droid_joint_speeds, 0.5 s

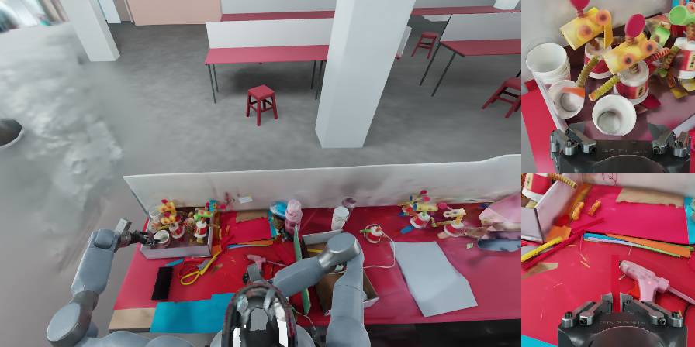R joints 21 71 -85 119 117 11 75, 413 57 86, 62 19 -76, 30 -96 0, 11. L joints -9 -18 47 -57 -48 28 52, 587 558 135, 50 -28 -82, -49 -87 0, 87. Camera -71 -9 1245, 71 0 -71, -3 -100 -2

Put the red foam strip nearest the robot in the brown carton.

[0.63, -1.21, -0.14, 0.39, -0.26, -1.04, -1.17, 1.00, 0.00, 0.00, 0.00, 0.00, 0.00, 0.00, 0.00, 0.14]
